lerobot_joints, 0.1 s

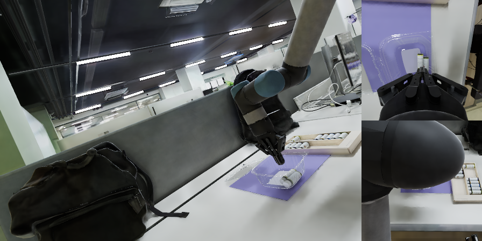R joints -193 -67 114 -127 -91 82, 506 18 86, -18 1 -98, -98 8 18, 1. Camera 71 598 381, 86 -51 -5, -49 -79 -37
{"j1.pos": -192.5, "j2.pos": -66.7, "j3.pos": 113.7, "j4.pos": -126.7, "j5.pos": -91.4, "j6.pos": 82.3, "grip.pos": 2}

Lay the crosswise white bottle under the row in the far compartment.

{"j1.pos": -193.3, "j2.pos": -66.2, "j3.pos": 117.6, "j4.pos": -133.4, "j5.pos": -91.4, "j6.pos": 80.5, "grip.pos": 1}
